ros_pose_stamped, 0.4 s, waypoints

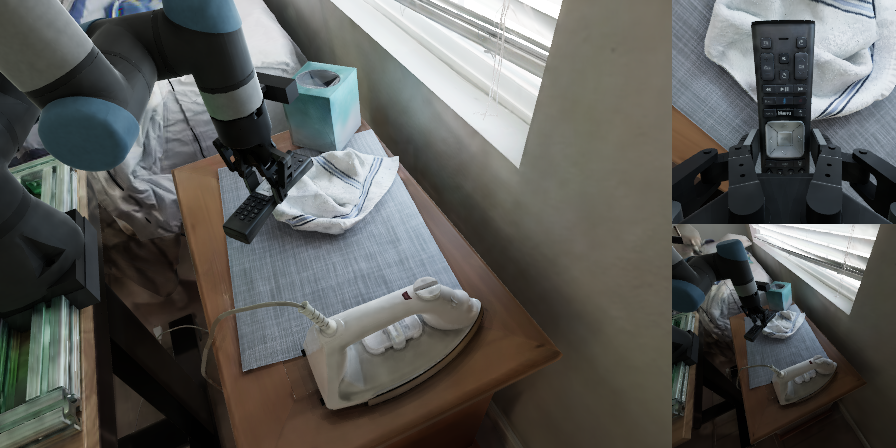R 331 34 95, 2 -1 -100, 60 -80 2, 44. Camera 289 -492 554, 18 65 -74, 91 -39 -12
pose: {position: {x: 0.3309, y: 0.0336, z: 0.0949}, orientation: {x: 0.949, y: 0.315, z: 0.007, w: 0.007}}
gripper: {position: 0.0440}

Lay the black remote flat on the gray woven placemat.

pose: {position: {x: 0.2888, y: 0.0190, z: 0.0920}, orientation: {x: 0.835, y: 0.550, z: -0.005, w: 0.004}}
gripper: {position: 0.0038}
